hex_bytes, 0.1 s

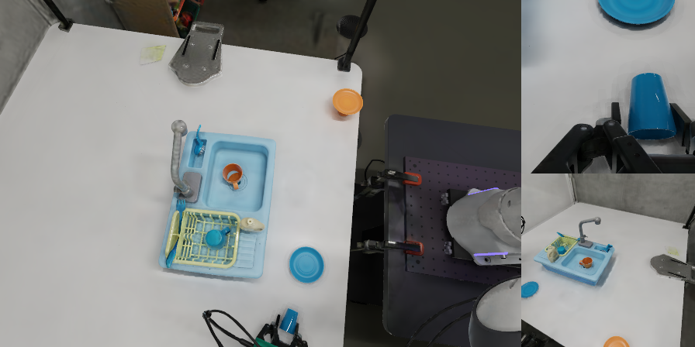R 70 810 -150, 24 76 60, 93 0 -37, 49. Camera 829, 0 95 32, 100 0 0

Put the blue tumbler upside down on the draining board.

8047FD8037FD7217FB716
